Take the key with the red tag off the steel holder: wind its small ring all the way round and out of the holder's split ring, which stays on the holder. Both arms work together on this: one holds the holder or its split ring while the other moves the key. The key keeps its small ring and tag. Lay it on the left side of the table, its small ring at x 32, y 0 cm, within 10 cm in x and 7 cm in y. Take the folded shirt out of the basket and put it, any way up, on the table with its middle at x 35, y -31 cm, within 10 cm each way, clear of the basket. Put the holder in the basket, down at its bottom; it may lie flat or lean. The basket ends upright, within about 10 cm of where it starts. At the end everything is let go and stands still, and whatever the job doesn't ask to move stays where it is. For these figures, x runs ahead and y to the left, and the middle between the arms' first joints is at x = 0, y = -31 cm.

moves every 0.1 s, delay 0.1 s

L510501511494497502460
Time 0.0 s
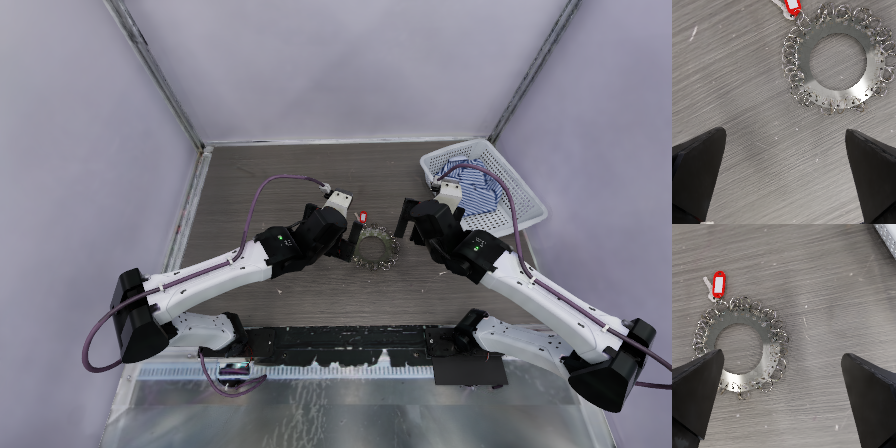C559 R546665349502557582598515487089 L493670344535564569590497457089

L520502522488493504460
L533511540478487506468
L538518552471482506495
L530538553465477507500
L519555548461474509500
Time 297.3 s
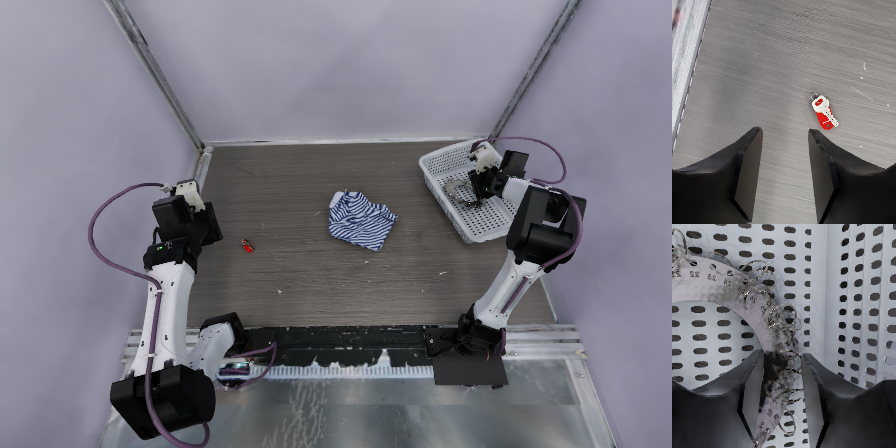C559 R613705407497570571590471533030 L406672351481564574597498526036

R500505500
R500508500
R500511499
R500510499
R500510499
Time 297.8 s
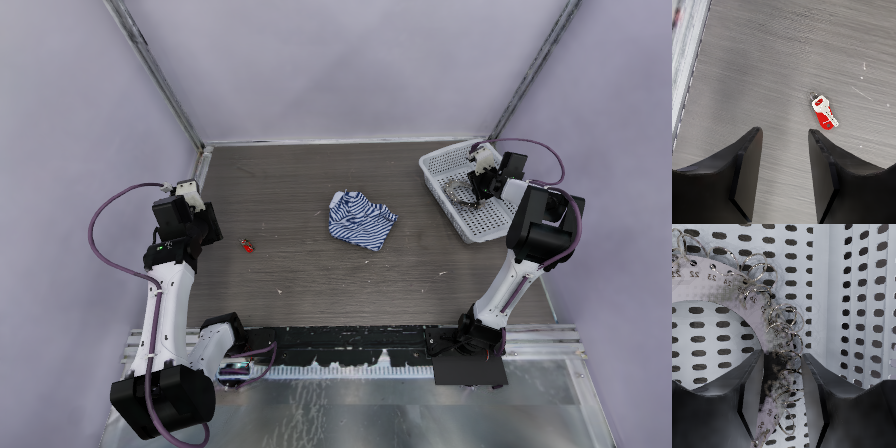C559 R613707407497570571590470533030 L406672351481564574597498526036

R500509500
R500512499
R499514498
R499515496
R500500500500500500490
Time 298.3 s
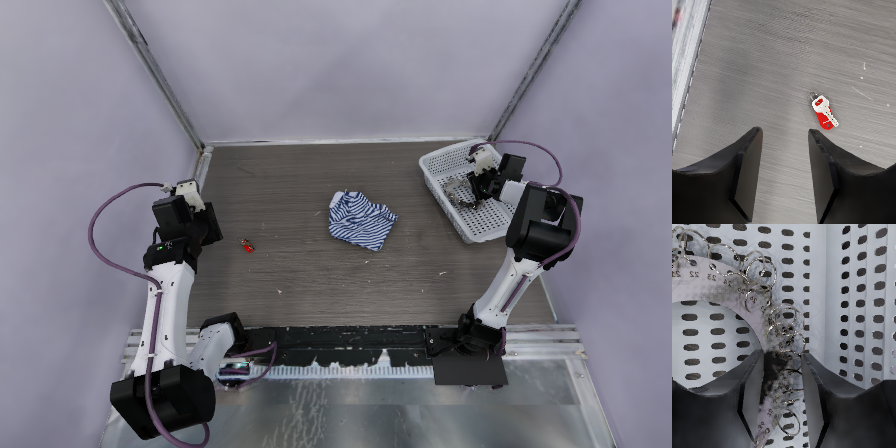C559 R614708408498568574589468532030 L406672351481564574597498526036

R500500500
hold
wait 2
R500500499500500500519
R500500499500500500519
R500501499499500500518
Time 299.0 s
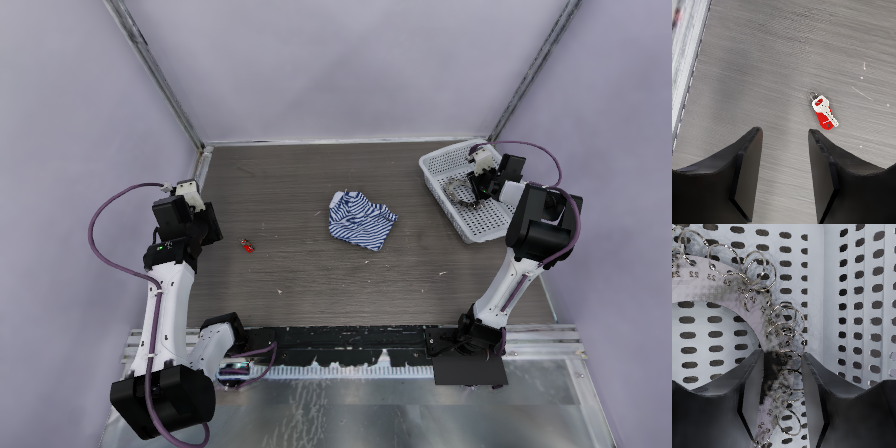C559 R614708409498567574589468532037 L406672351481564574597498526036

R499502498
R498502497
R499502497
R498502498
R499502497
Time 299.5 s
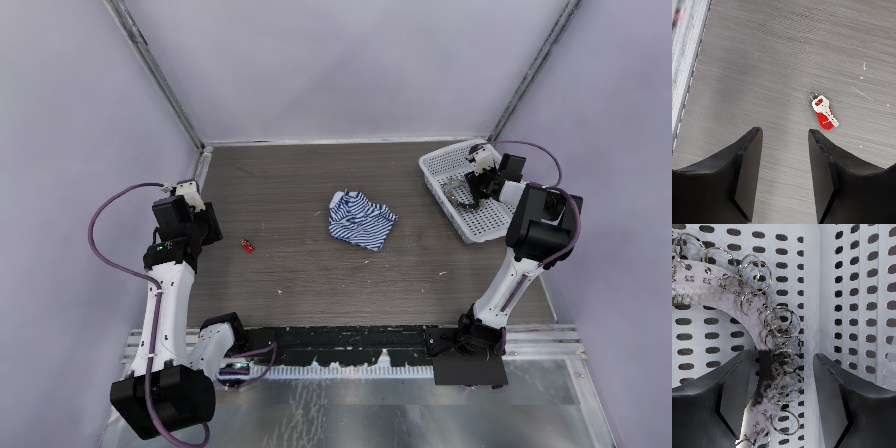C559 R614707409498567575589467531047 L406672351481564574597498526036

R499502498
R499502498
R499502498
R499502499
R499502499
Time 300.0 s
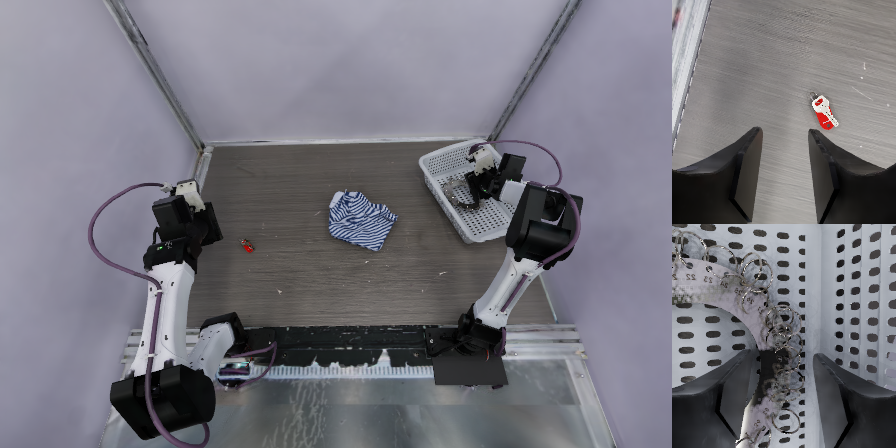C559 R614707409498567574589468532047 L406672351481564574597498526036

R499502499
R499502499
R499502499
R499502499
R499502499
R499501499
R499502499
hold
R499502499
R499502499
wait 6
R500488495
R500475492
R498454484499500503500
R497433479500500504500
R495411475501500510500
R492396474503500515500
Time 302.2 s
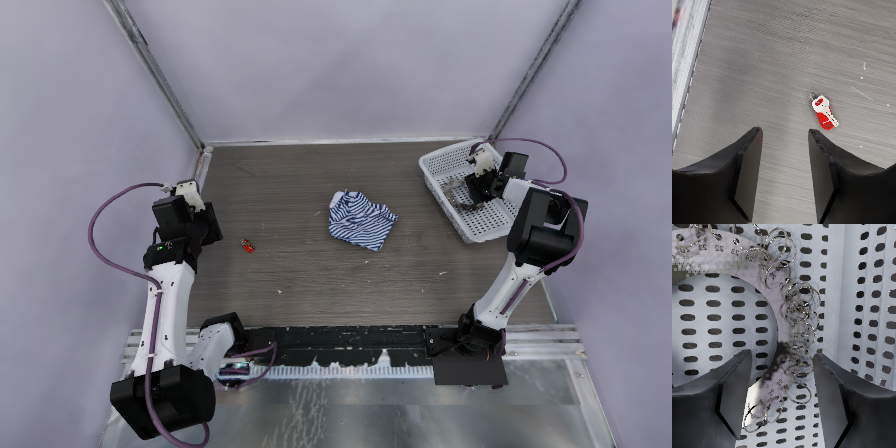C559 R611704401495574567590474535047 L406672351481564574597498526036

R490395472503501519500
R488405465501501522500
R485425465499501521500
R484439467498500520500
R487457478499500515500
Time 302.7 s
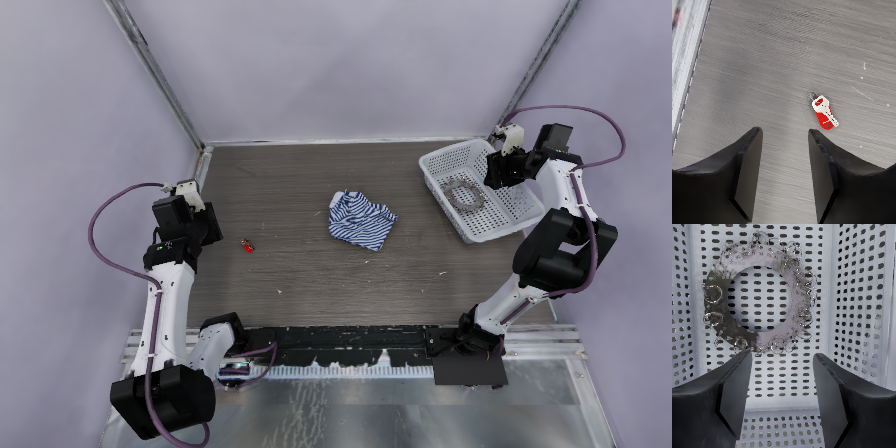C559 R608673392482574565593492535047 L406672351481564574597498526036

R492467488502500509500
R497473496505501505500
R500475500507501503500
R503474504509501501500
R504473506510501500500
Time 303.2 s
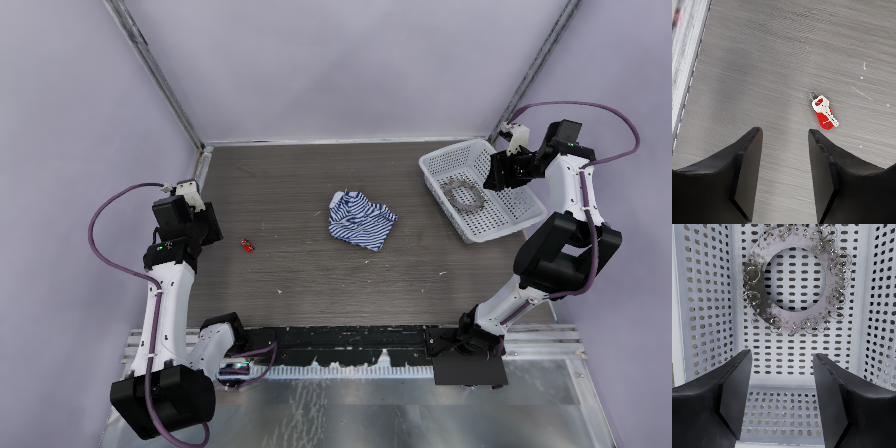C559 R604670386474576559593505535047 L406672351481564574597498526036

R505474506510501500500
R504477507509501499500
R503484507507500499500
R502495506503500499500
R501503503
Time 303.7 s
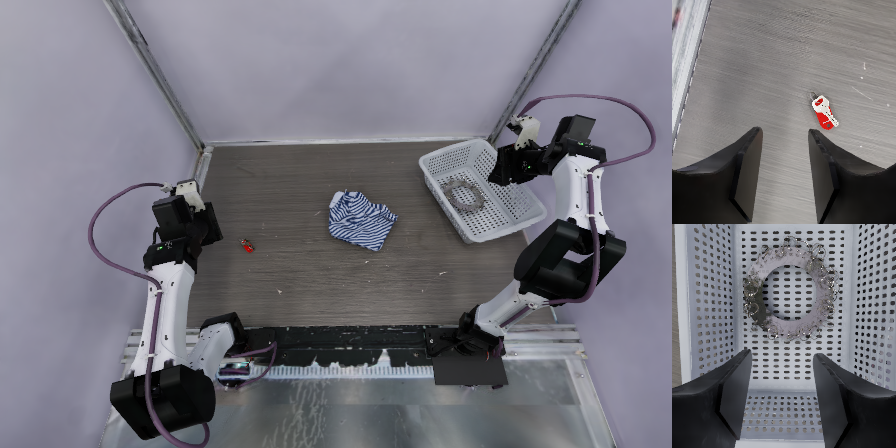C559 R605663387474571566594502535047 L406672351481564574597498526036

R501505501
R501506501
R501506500
R501506500
R501506500
R501506500
R501506500
R501505500
R501504500
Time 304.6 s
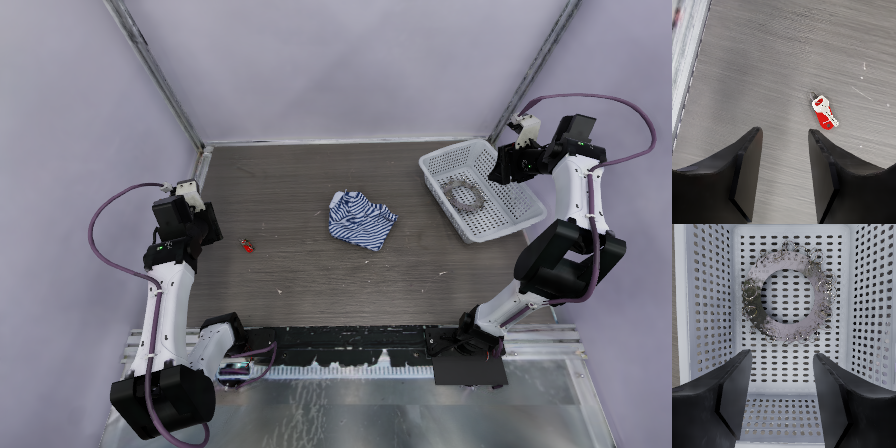C559 R605663388474570566594502535047 L406672351481564574597498526036

R500502500
hold
hold
hold
hold
hold
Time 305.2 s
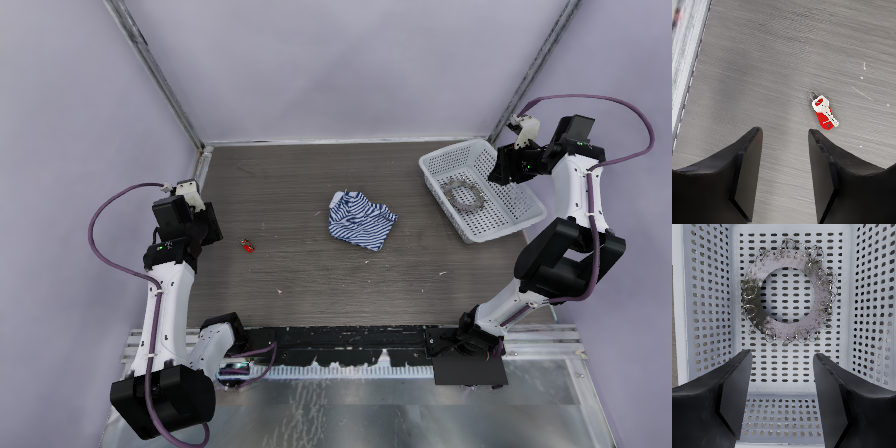C559 R606664388474571566594502534047 L406672351481564574597498526036

hold
hold
hold
hold
hold
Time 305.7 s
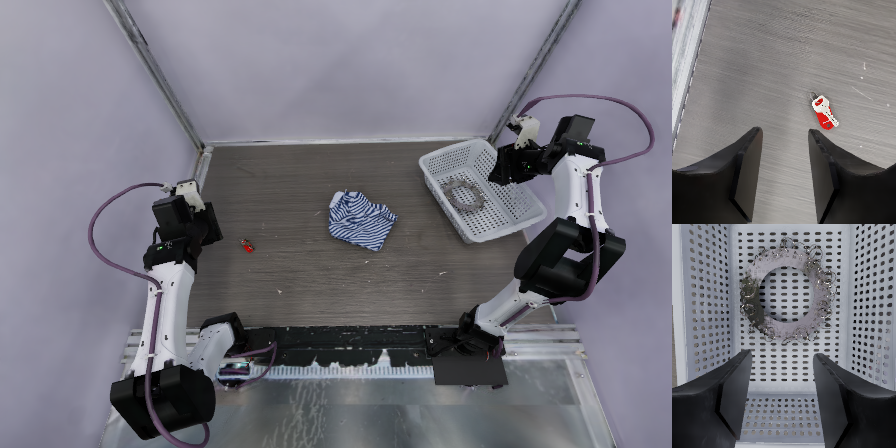C559 R606664388475571566594502534047 L406672351481564574597498526036

hold
hold
hold
hold
hold
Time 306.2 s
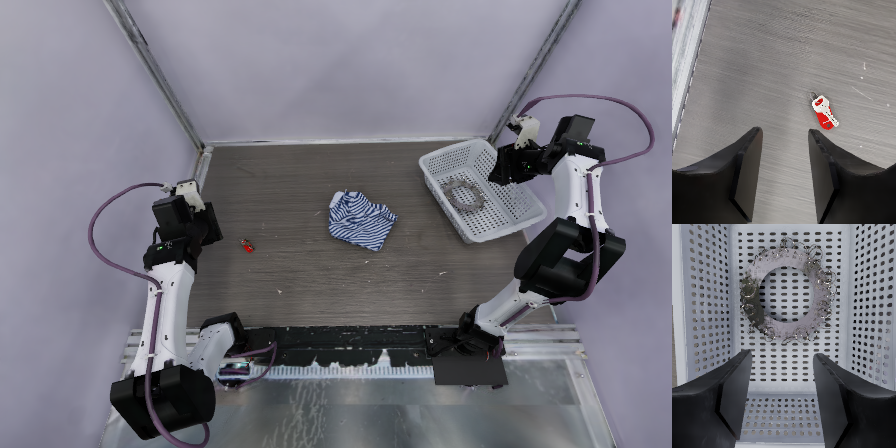C559 R606664388475571566594502534047 L406672351481564574597498526036

done
